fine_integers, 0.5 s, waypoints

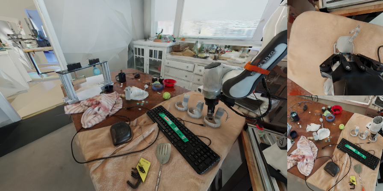R 302 -130 45, -23 -14 -96, 2 99 -15, 19. Camera 389 539 522, 45 -73 -51, -85 -52 -1
30217,-12997,4463,-543,-29047,2159,1907

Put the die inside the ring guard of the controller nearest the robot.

30194,-12956,3504,-806,-29319,2104,3263
